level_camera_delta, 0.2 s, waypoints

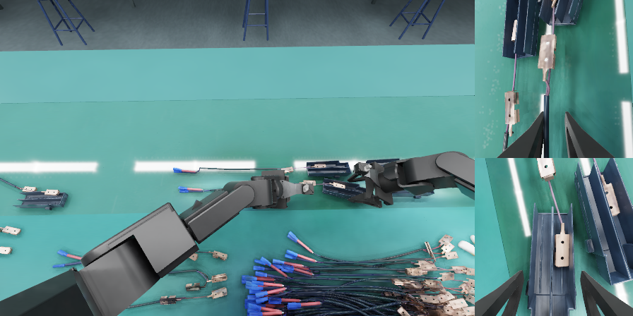R 339 591 232, -48 87 12, 23 -1 97, 61. L 142 601 245, 54 75 38, 5 42 -90, 22. Base. Camera 618, 0 87 50, 100 0 0

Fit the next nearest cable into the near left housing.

R500500500500500500501 L502497502500501500502 B500500500
